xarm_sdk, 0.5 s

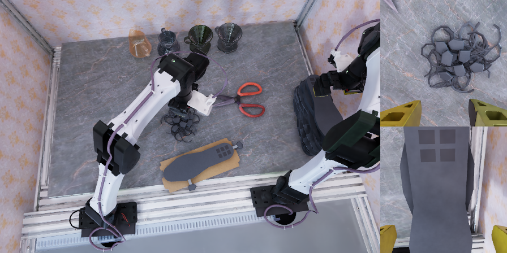R 291 -490 200, 1 -4 -100, -6 -100 4, 80. L 330 -6 147, 6 -5 -100, -87 48 -7, 39. Camera -4 3 878, 33 -2 -94, -11 -99 -2
right.set_servo_cartesian([291.3, -489.6, 200.3, 177.6, -0.6, -3.3])
right.set_gripper_position(735)
left.set_servo_cartesian([330.5, -6.3, 147.5, -175.9, -0.8, -118.9])
left.set_gripper_position(358)

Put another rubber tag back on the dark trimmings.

right.set_servo_cartesian([291.1, -489.6, 200.4, 177.6, -0.6, -3.3])
right.set_gripper_position(742)
left.set_servo_cartesian([319.5, 4.8, 143.1, -180.6, 0.1, -118.6])
left.set_gripper_position(359)
